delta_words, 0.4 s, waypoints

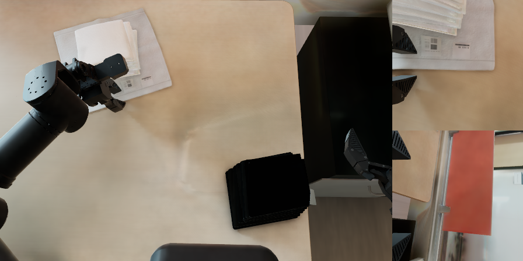R 377 689 229, -20 26 94, 98 -3 21, 108. L -231 932 378, 18 96 21, 34 14 -93, 36. Camera 962, 0 96 28, 100 0 0

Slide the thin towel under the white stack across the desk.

L down 9 away 2 tipaway 0
